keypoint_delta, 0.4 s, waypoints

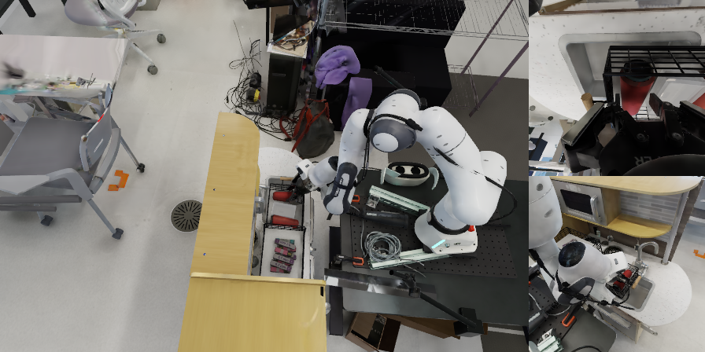R 107 1388 733, -46 89 9, -10 5 -99, 54. Camera 1469, 0 86 51, 100 0 0

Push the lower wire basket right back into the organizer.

R518455504501502498501501498
